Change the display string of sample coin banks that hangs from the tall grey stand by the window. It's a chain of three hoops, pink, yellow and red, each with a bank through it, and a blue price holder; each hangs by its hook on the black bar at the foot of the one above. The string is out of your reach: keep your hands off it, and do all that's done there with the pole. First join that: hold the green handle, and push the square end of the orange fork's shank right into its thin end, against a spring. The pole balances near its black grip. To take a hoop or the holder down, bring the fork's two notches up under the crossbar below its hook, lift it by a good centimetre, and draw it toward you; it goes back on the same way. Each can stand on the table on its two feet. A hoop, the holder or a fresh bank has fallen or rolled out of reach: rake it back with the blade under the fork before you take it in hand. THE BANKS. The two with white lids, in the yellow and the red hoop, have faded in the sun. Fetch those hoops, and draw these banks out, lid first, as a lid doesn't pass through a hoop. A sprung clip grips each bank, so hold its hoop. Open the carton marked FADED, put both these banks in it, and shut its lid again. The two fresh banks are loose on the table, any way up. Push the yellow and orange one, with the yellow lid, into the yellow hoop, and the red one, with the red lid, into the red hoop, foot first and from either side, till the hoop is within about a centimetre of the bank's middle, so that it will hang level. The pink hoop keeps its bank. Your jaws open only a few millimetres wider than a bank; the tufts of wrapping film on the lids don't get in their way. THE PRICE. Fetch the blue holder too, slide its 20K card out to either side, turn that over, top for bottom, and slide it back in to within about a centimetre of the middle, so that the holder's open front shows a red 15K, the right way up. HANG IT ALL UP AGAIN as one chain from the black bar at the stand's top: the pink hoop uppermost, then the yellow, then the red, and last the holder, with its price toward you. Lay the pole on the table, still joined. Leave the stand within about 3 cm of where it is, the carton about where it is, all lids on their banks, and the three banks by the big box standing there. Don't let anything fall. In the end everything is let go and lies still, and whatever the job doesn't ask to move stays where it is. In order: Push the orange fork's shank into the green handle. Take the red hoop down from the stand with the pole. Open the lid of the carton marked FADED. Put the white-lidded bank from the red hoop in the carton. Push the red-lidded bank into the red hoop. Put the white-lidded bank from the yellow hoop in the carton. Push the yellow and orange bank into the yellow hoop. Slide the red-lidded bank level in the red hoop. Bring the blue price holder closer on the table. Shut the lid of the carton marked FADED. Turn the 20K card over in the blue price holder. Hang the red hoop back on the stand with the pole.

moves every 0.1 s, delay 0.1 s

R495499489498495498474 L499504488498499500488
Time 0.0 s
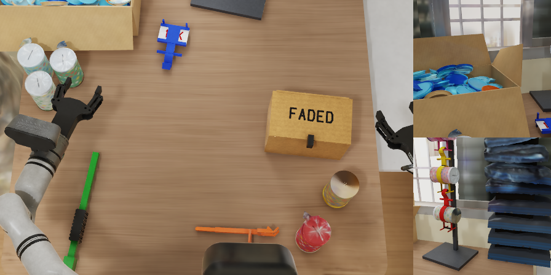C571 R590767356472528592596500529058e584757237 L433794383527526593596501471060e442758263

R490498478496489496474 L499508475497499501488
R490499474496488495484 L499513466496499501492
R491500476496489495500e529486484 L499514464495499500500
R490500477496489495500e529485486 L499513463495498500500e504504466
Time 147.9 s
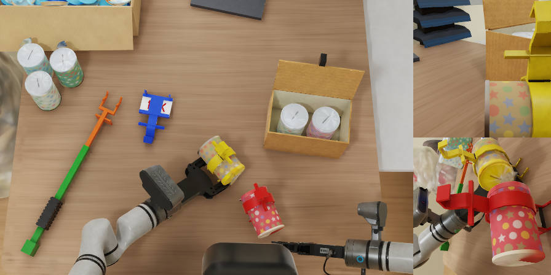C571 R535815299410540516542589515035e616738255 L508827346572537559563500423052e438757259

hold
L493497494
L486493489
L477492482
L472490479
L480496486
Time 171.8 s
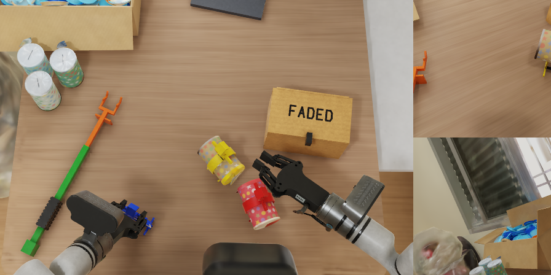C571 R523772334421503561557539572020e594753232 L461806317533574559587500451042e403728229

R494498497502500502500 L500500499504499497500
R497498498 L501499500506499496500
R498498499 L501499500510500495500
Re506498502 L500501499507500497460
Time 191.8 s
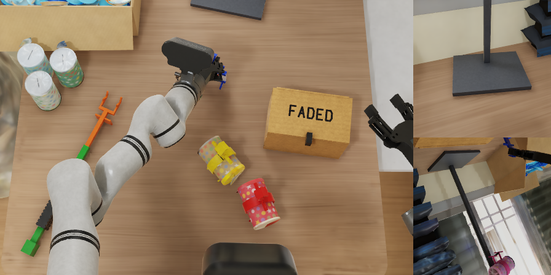C571 R576743350450503587419462455062e627715232 L502803402527564572594500465020e449731303

L502507499
L502507498
L501507499
L500506499
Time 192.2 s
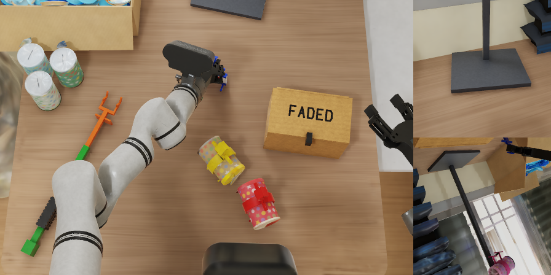C571 R576743350450503587419462455062e627715232 L502805402527564572594500465020e451731303

L502503499
L502501499
hold
hold
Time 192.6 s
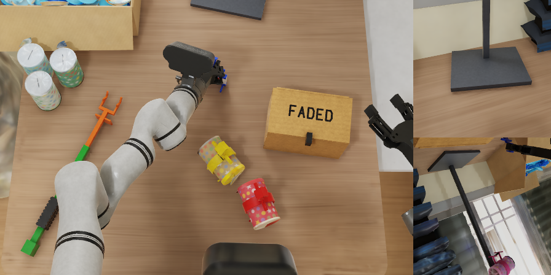C571 R576743350450503587419462455062e627715232 L503805402527564572594499465020e451732303

L500501499500500500523
L500501500500500500523
L500501500500500500520
hold
hold
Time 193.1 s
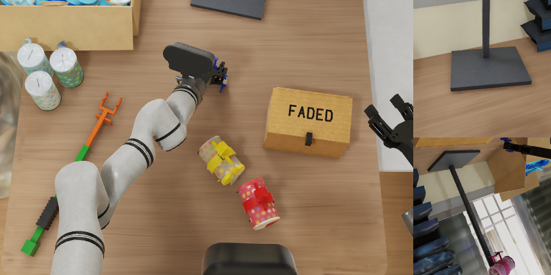C571 R576743350450503587419462455062e627715232 L503806402527564572594500465042e451732302

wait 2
L499496496
L497493492
L490486486
L484481480
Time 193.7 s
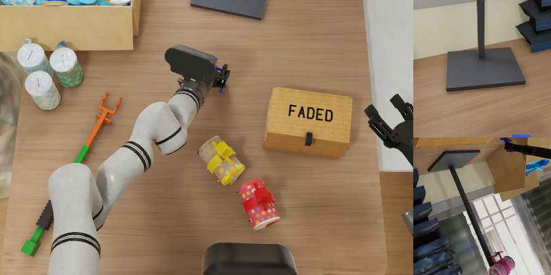C571 R576743350450503587419462455062e627715232 L503801397529564571593499464042e444732301

L477485476496500501500
L471493474492501501500
L473496478493500500500
L473501479492500499500
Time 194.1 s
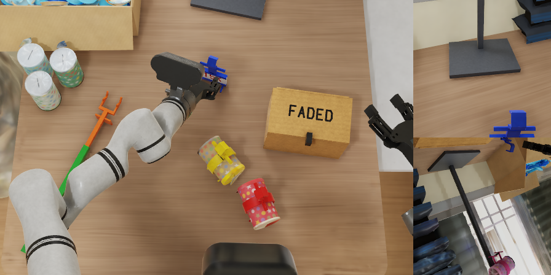C571 R576743350450503587419462455062e627715232 L496798387530569566593496462042e432729299

L472507476489502499500
L469507476488502499500
L480502487493500499500
L481504486492500499500
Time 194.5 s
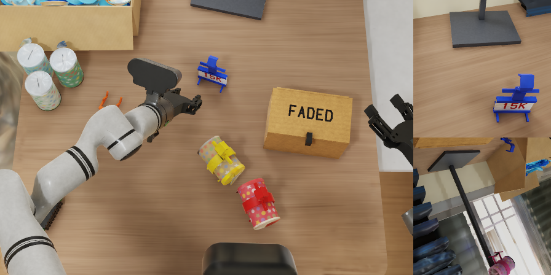C571 R576743350450503587419462455062e627715232 L487801378533578553591488460042e422723297

L479509477490502499500
L472510475488501498500
L479507484492500499500
L481507485493500499500
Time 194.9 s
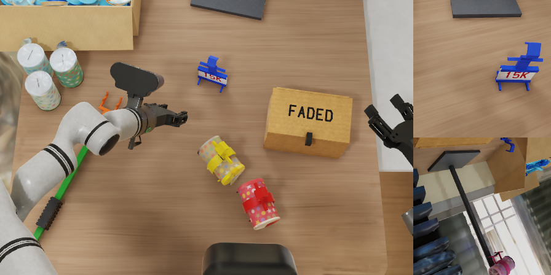C571 R576743350450503587419462455062e627715232 L480804370535583543590482460042e417720295

L479510478492502498500
L472513474490500498500
L480508484493499499500
L482505484496500499500
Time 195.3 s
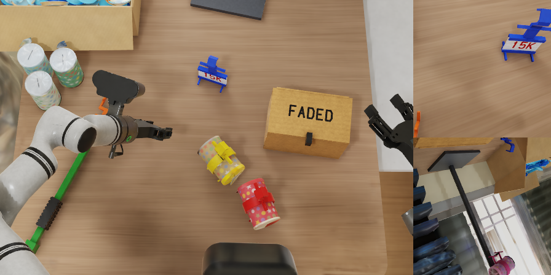C571 R576743350450503587419462455062e627715232 L472809361538587532589476460042e413720291

L478503479498501498500
L470506473497500499500
L479503483
L480499485501499500500e485503476
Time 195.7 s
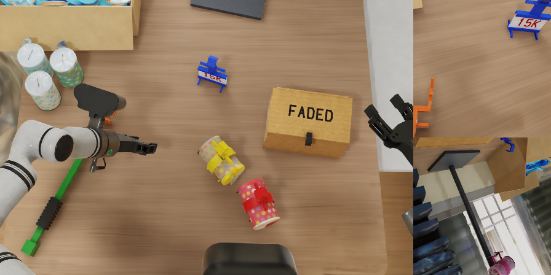C571 R576743350450503587419462455062e627715232 L463811353540587529588474460042e406720283

L477495481505500499500e480502465
L467499473505499500500
L476499483503498501500
L477498486505498501500
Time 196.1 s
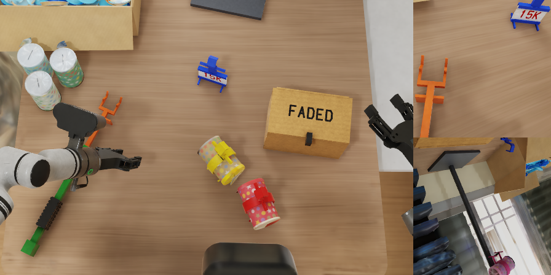C571 R576743350450503587419462455062e627715232 L455809345540585534588475459042e400720271

L475497482508500500500
L466501475508498501500
L477500484505497500500
L478502483505498500500
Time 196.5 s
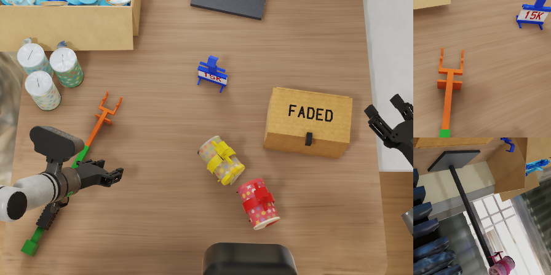C571 R576743350450503587419462455062e627715232 L446809338540581543588480457042e396719256

L474501482508499500500
L468506474507497500500
L479504483505497499500
L481506483505497499500
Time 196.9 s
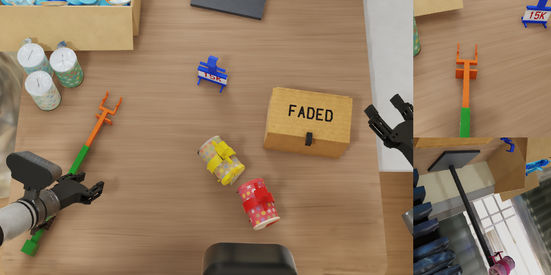C571 R576743350450503587419462455062e627715232 L436809331539576552588485455042e397721242

L477505482507498500500
L472510474507496499500
L484507482504497498500e519518472
L485508482504497497500
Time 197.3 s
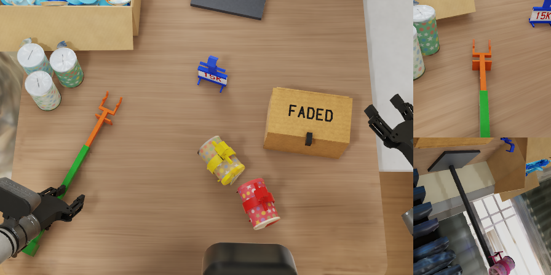C571 R576743350450503587419462455062e627715232 L425811324538570561589491455042e404728228

L479507482508499500500
L475512476507497499500
L488507485505498498500
L489505489504498498500
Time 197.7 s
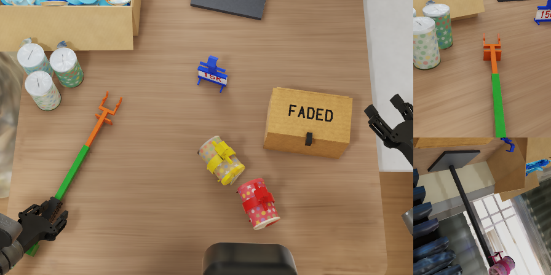C571 R576743350450503587419462455062e627715232 L417815317536565567590495456042e410733222

L487505489505499499500
L485506488505498499500
L491504491504499499500
L493502494503499499500
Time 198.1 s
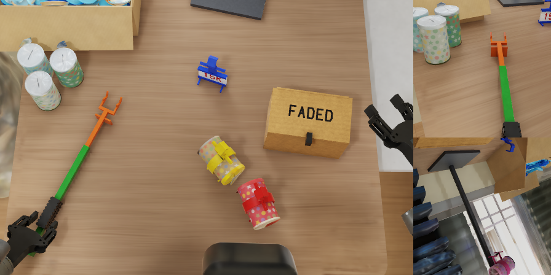C571 R576743350450503587419462455062e627715232 L412817313536560571590498457042e413737222

L494501496
L496501498502500499500
L496500498
L495500498502500500500
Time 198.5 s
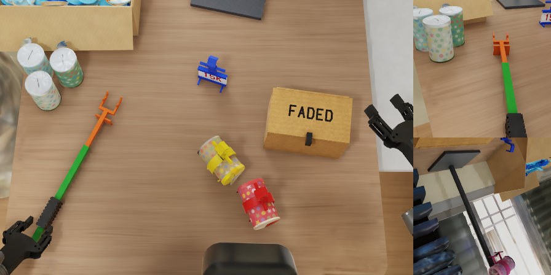C571 R576743350450503587419462455062e627715232 L410818311536558573590498457042e414738223

L494501497503500500500
L495501497
L497500499
L498499501
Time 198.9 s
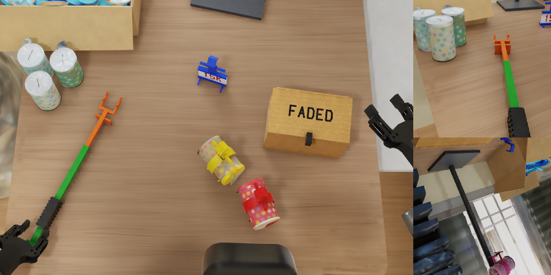C571 R576743350450503587419462455062e627715232 L408818310536557574590499457042e414739225

Le503503499
L499499501e504503499
hold
hold
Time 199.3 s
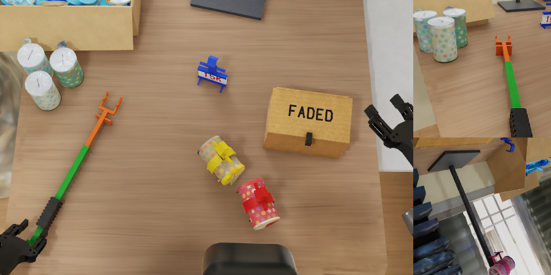C571 R576743350450503587419462455062e627715232 L408818310536556574590499457042e414740225

hold
hold
hold
hold
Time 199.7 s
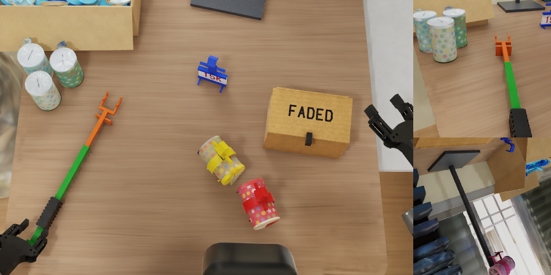C571 R576743350450503587419462455062e627715232 L408818310536556574590499457042e414740226

hold
hold
L504506508
L507512515501500501500
L507509513
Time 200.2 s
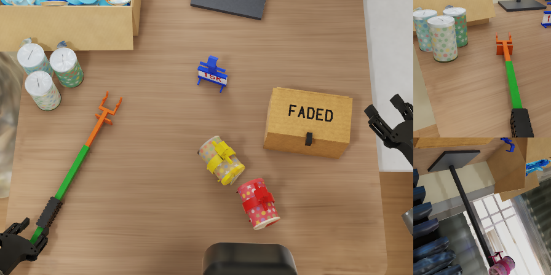C571 R576743350450503587419462455062e627715232 L409820313536556575590501457042e415741227

L506509510
L504509511
L506508512
L505506509
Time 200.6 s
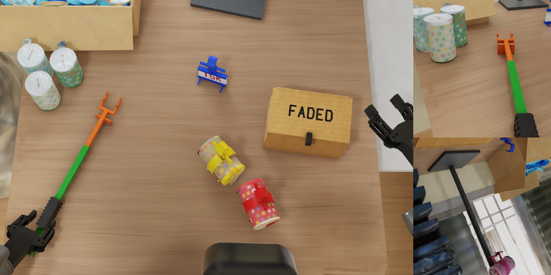C571 R576743350450503587419462455062e627715232 L411824318536556575590501457042e415744231

L504506506
L503505505
L503505505
L503505505
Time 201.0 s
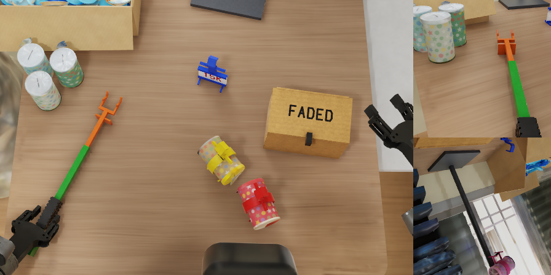C571 R576743350450503587419462455062e627715232 L412826320536556575590501457042e416745234

L504505506
L503503504
L502502502500500500460
L500501500499500500460
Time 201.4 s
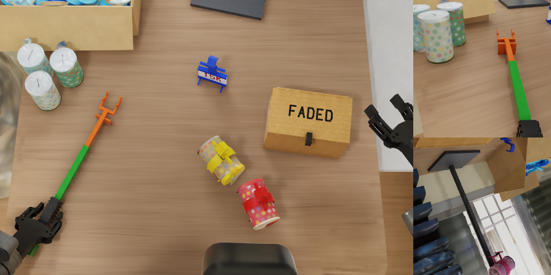C571 R576743350450503587419462455062e627715232 L413827321536556575590500457029e416746235

L500501500500500500471
L500500499500500501478
L499500499500500500478
L500501500500500500478
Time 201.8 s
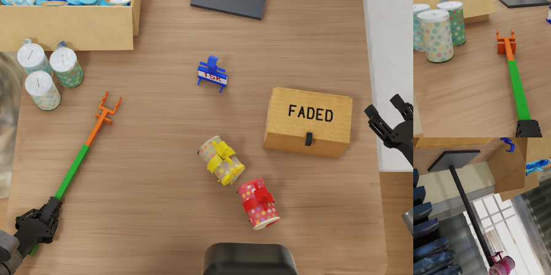C571 R576743350450503587419462455062e627715232 L413827321535556575590500457023e416746235

L500500500
hold
hold
hold
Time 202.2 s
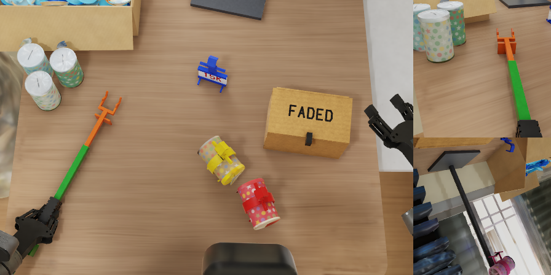C571 R576743350450503587419462455062e627715232 L413827321535556575590501457023e416745234

hold
L500495500
L500490500
L498485501
L497482503
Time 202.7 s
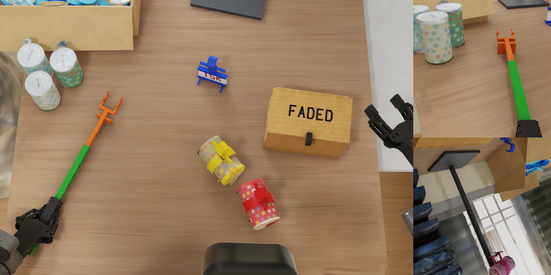C571 R576743350450503587419462455062e627715232 L413823321536556575590500457023e416744231

L498480501
L499479498
L507475484500505501490
L516471472500510501490
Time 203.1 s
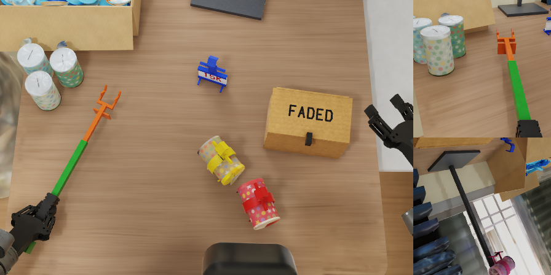C571 R576743350450503587419462455062e627715232 L416814318539556573588501452023e415740224

L519480467499511501490
L518490468499510501490e505493484
L519493469499510500490e506497488
L513495482500506499490
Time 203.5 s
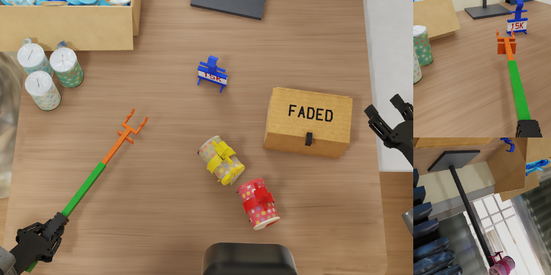C571 R576743350450503587419462455062e627715232 L422810306548558566581501441023e415736218

L514495482500507500490
L517493476501509500490
L520492469500511500490
L512494481500506500490
